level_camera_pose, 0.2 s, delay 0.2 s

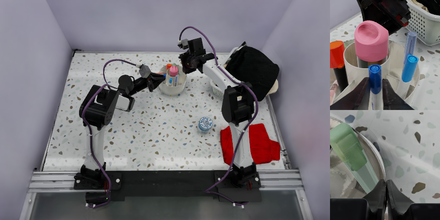R 124 850 700, -32 74 59, 88 0 48, 3. L 7 809 615, 86 -14 48, 49 -2 -87, 12. Camera 945, 2 88 47, 100 -3 0
R531712425468574559588500548003 L502702404586486548549498413012

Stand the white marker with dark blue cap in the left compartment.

R531712425468574560588500547000 L502703403588486546546500411000
